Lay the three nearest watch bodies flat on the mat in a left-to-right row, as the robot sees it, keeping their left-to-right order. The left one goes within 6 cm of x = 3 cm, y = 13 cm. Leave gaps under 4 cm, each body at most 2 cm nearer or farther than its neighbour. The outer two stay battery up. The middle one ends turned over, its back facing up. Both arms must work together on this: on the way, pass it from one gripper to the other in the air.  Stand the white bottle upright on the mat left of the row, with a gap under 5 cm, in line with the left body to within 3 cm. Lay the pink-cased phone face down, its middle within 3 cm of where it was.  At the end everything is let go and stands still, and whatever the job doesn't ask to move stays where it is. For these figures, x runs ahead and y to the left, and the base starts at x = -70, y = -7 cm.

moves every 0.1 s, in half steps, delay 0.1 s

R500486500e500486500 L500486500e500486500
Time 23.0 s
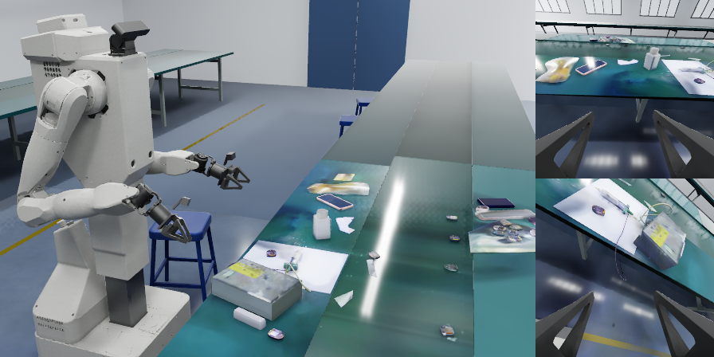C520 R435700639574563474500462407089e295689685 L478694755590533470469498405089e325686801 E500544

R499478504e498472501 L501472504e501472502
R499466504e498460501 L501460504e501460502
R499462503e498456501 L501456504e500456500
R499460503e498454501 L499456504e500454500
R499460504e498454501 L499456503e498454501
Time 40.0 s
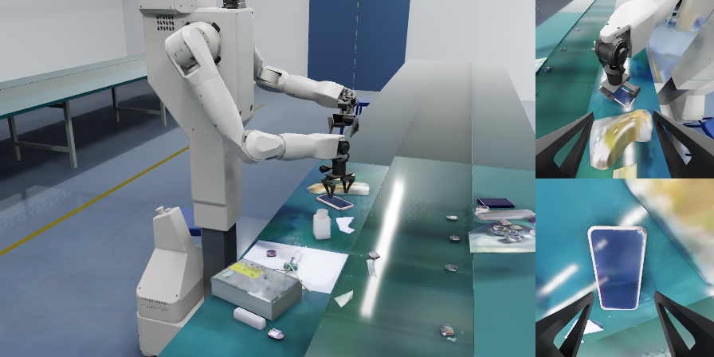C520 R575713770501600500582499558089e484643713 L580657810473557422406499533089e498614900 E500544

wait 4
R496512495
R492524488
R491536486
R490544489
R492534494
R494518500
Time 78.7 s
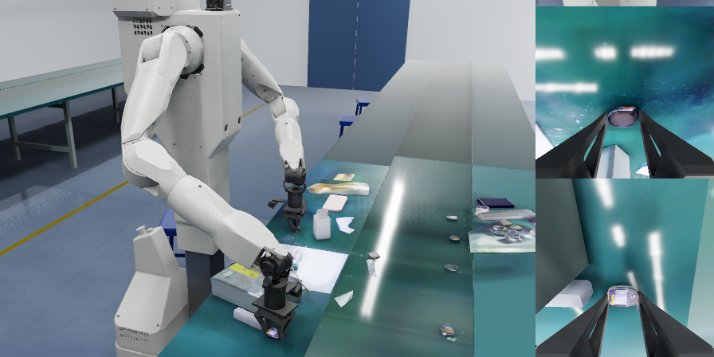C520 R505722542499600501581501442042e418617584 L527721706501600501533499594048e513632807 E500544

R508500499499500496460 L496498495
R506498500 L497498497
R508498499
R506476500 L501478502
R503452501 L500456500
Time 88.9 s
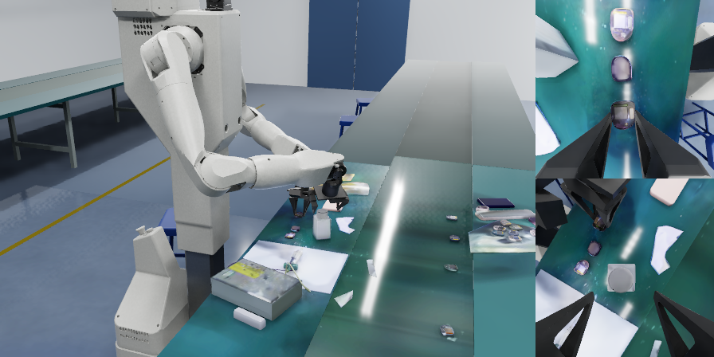C520 R552694686492591542598499521089e459637617 L531716721492597476405500532034e471645819 E500544

L497528492
L502518495
L503512497
L502506499
L502504499
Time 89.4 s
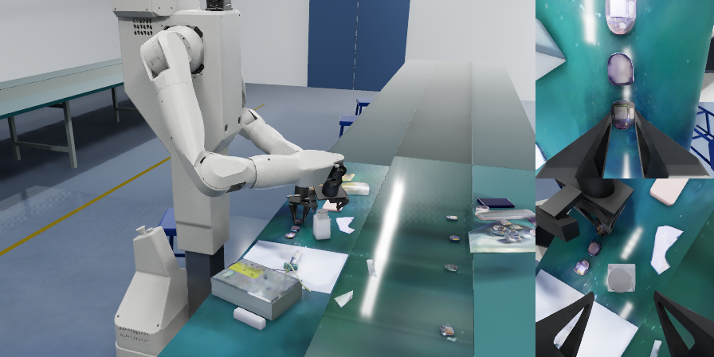C520 R552694686492591542598499521089e459637617 L531721720491597476405499532034e470646817 E500544

R494520506 L502500499500502500514
R489542510 L502500499500502500508
R487560517 L502500499500502500507
R481568530498500501500
R484560533 L500480500
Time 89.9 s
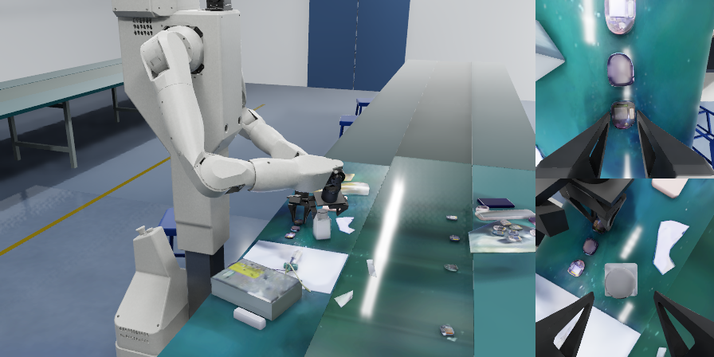C520 R551703688493591541598499519089e458638619 L531721720491597476406499533040e471646817 E500544

R489548529 L500462500
R495528517500498500460 L505434513500500500540
R499510504500500500460 L512418528499500498540
R501498502500500500460 L530426574501498497537
R500498500500500500460 L538442608502500499517
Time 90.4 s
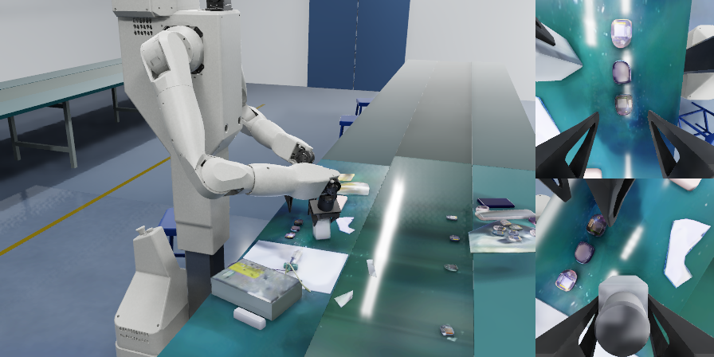C520 R550710692492591541598500519054e457641623 L534706722493596474405502532083e472641823 E500544

R498476505500498500460 L533458630503500503507
R500454511499498498460 L528462634
R492454549501514497460 L528460628
R489462582501528497490 L527458624
R473482616502534499490 L529458624
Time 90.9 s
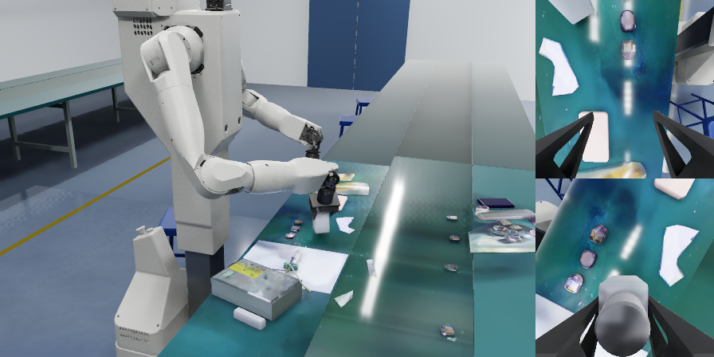C520 R551702696498591540600498507053e456642626 L545696753492596474405501532089e473627842 E500544

R454496641503532501490 L529458625
R457496649504534501490 L528460622
R461490643504536501490 L525462620
R471488623504532499490 L519472602
R476488606504526499490e454534603 L512478583e501438538
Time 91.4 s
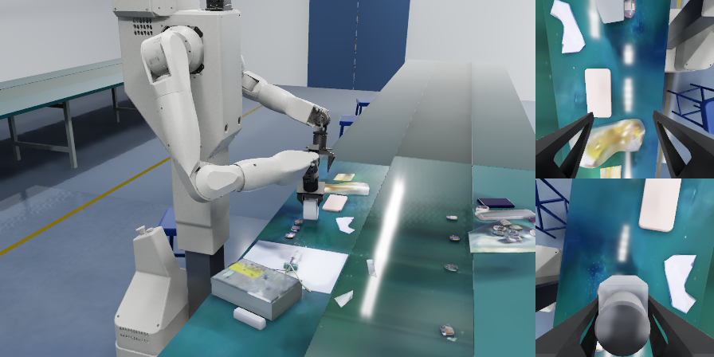C520 R541703727509591540597500476053e448651642 L555685781493596475405501532089e473612856 E500544

R482490576504518499490e457526589 L503486552e503456527
R487494560504516499490 L500492536
R483500542503506501490 L500492523
R493502522 L500490519
R505502502e483504531 L498496513
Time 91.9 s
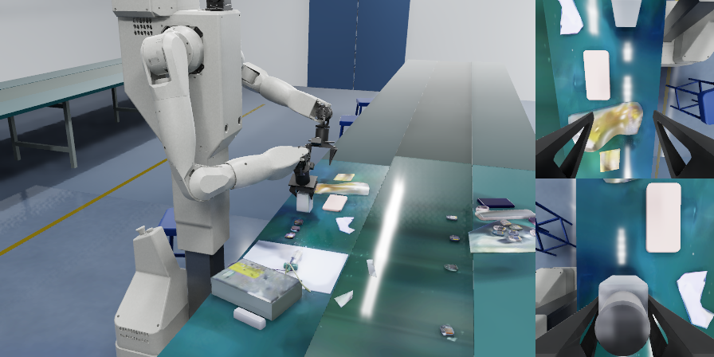C520 R538703740513591540594501467054e440656658 L556683789492597475405501532089e473604860 E500544

R506502500e477506538 L495498504
R499500509 L496496501
R486498520 L496496501
R495496510 L496498501
R503494501 L496498499
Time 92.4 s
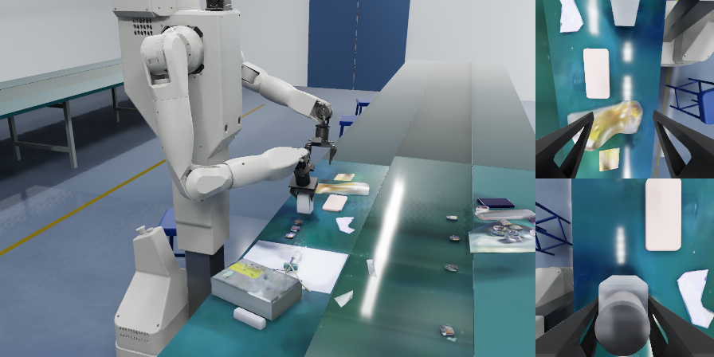C520 R538705739514591539594500466054e438656661 L556683790492597475405500532089e472604861 E500544

R504492501 L498496501
R503494503 L500496500
R501494504
R501494502
R501496502
hold
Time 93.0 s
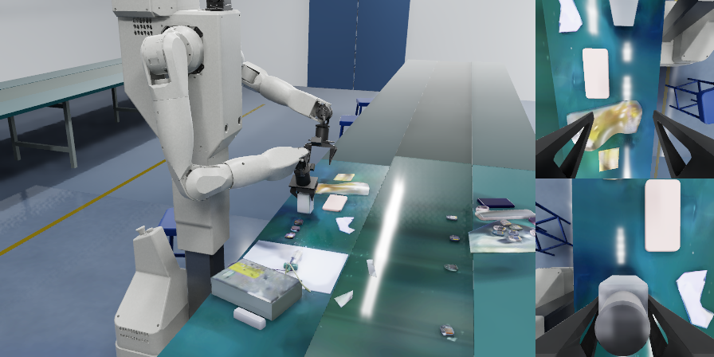C520 R538704739514591539594500466054e438656662 L556683790492597475405500532089e472604861 E500544

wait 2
R497516497
R494532496
R492532496
R489526500e475504532
R492514501e475504536
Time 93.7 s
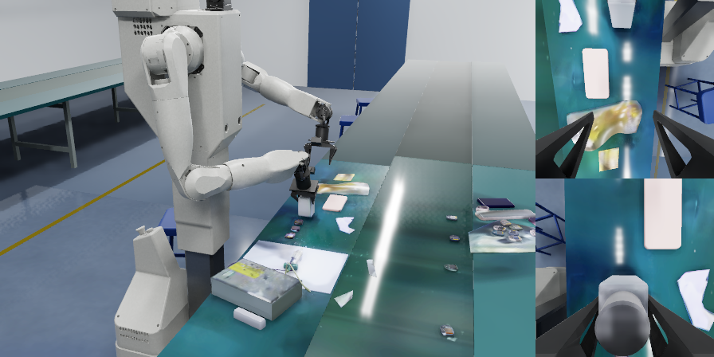C520 R539709737515591539594499467054e437657663 L556683790492597475405500532089e472604861 E500544

R493506509
R488504513503500503520
R494504502501500502520
R497502499500500500518
R497504499
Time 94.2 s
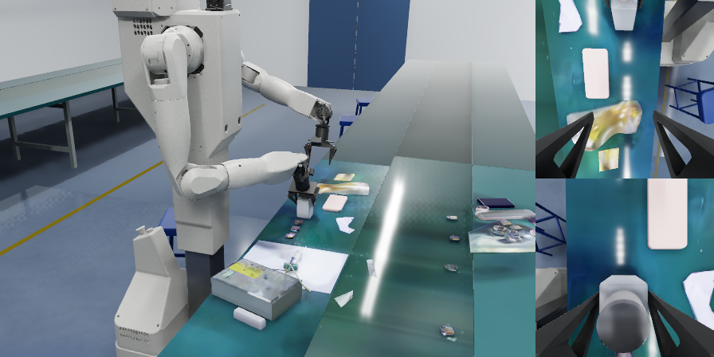C520 R538709739515591540594499466071e434657667 L556683790491597475405500532089e472604861 E500544

R497504497
R495504498
R497502499
R497502499
hold
R496480489
R493458481
R491428467e486500484
R489414457e483500483
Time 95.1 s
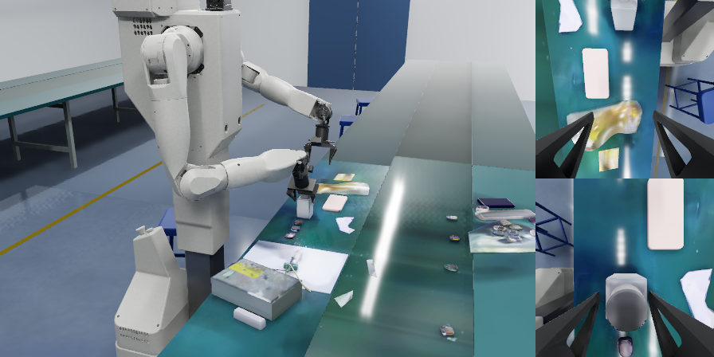C520 R536702736514591540595500468071e433657663 L556683790491597475405500532089e472604861 E500544

R486412441499502498518
R470424432500500500518
R469448407498502501511e458498453
R471462394e448498461
R472478425
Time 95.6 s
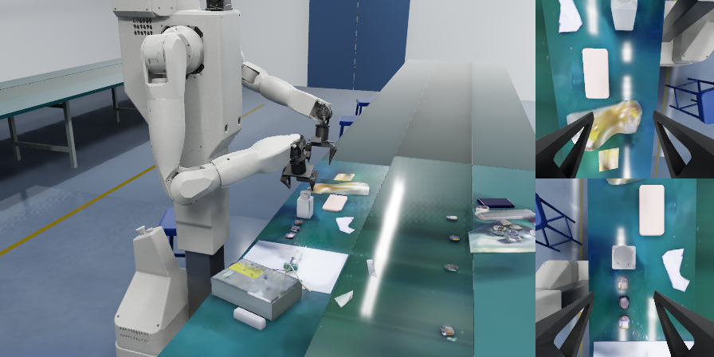C520 R533684716517591539593498464089e428657655 L556683790491597475405500532089e472604861 E500544

R465486461
R481490471
R491490475e481500507
R493492486e483502519
R494496496
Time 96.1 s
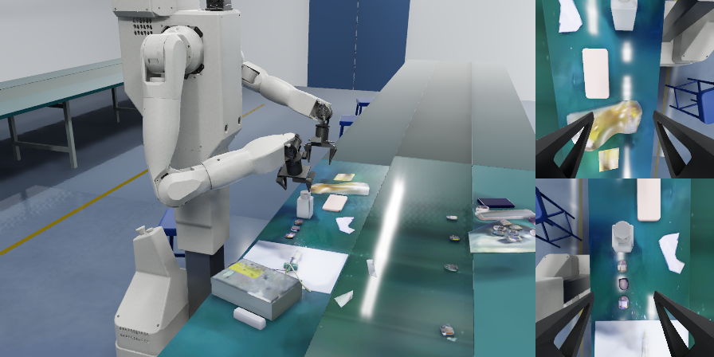C520 R529682708516591539594499465089e422657651 L556683790491597475405500532089e472604861 E500544

R492498507
R499496503
hold
hold
hold
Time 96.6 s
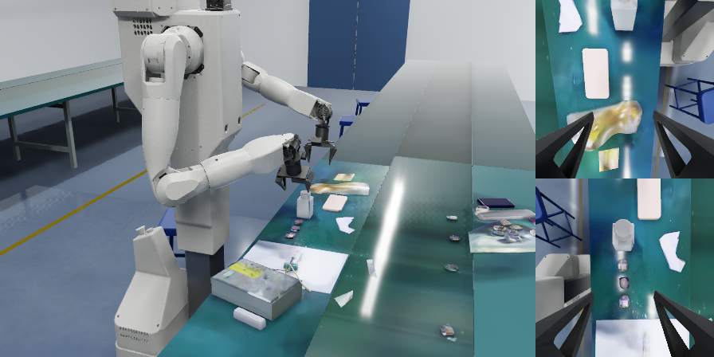C520 R528683709515591539594500466089e420657652 L556683790491597475405500532089e472604861 E500544

hold
hold
hold
hold
hold
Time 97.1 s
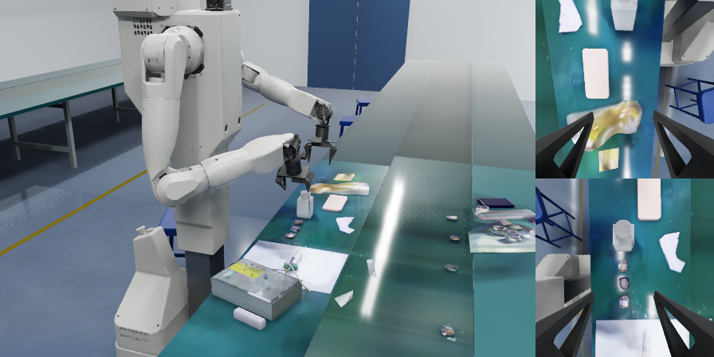C520 R528682709515591540594500466089e420657652 L556683790491597475405500532089e472604861 E500544

hold
hold
hold
hold
hold
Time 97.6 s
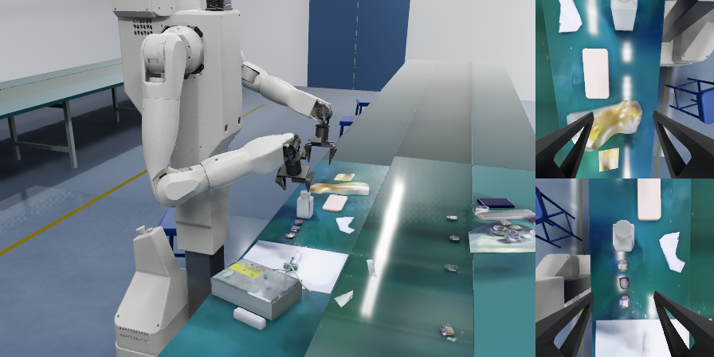C520 R528682709515591540594500466089e420657652 L556683790491597475405500532089e472604861 E500544

done
